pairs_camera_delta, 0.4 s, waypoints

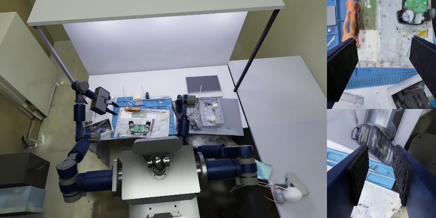R 110 91 1304, 9 47 88, 35 81 -47, 25. L -319 6 1298, 54 44 72, -3 86 -50, 54. Camera 1258, -1 -50 -86

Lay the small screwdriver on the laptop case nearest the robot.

R: position x=-20 y=+6 z=-3 rotation rx=-0.2 ry=-2.8 rz=-4.9 grip=-1 | L: position x=-6 y=+2 z=-3 rotation rx=+0.1 ry=-0.2 rz=-0.1 grip=-1
